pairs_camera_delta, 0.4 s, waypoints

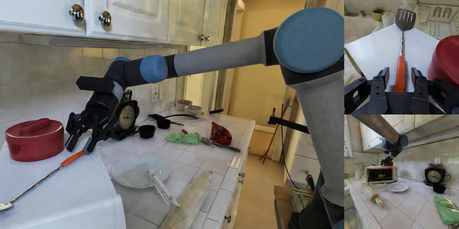R -220 74 507, -22 78 -59, -97 -11 21, 39. Camera 469, 6 -95 -31

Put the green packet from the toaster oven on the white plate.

position x=+15 y=-26 z=+8 rotation rx=-0.1 ry=+3.0 rz=+1.1 grip=+12
